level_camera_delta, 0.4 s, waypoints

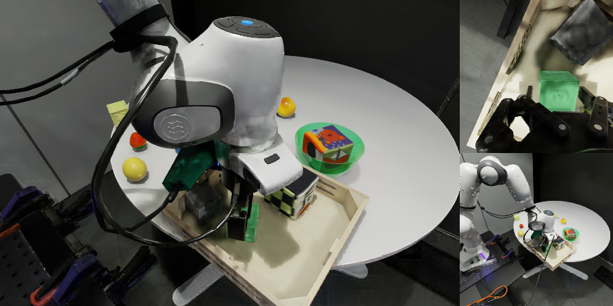R 15 424 289, -1 100 0, 21 0 98, 80. Camera 461, -2 66 75, 100 2 0

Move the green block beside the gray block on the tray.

R500500501500500500460
